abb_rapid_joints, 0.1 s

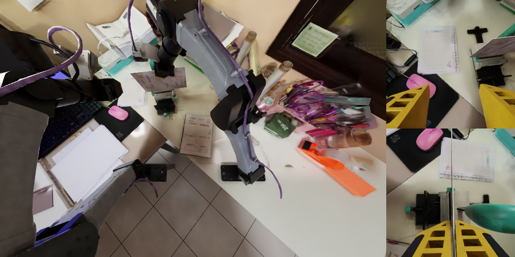R joints 36 139 151 -77 -26 -59, 396 146 203, 4 58 -81, 98 14 15, 1. L joints 19 66 63 -47 12 13, 303 302 235, 67 1 -74, 3 -100 1, 55. Camera 51 -2 561, 29 0 -96, 0 -100 0
T_ROB_R: MoveAbsJ [35.8,139.3,151.2,-77.0,-26.4,-58.8], vmax, fine, tool0;
T_ROB_R: g_MoveTo 1.0;
T_ROB_L: MoveAbsJ [19.5,65.5,63.0,-47.1,12.2,13.3], vmax, fine, tool0;
T_ROB_L: g_MoveTo 55.2;

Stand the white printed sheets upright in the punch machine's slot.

T_ROB_R: MoveAbsJ [35.7,138.3,148.2,-75.0,-26.6,-59.1], vmax, fine, tool0;
T_ROB_R: g_MoveTo 0.0;
T_ROB_L: g_MoveTo 54.8;
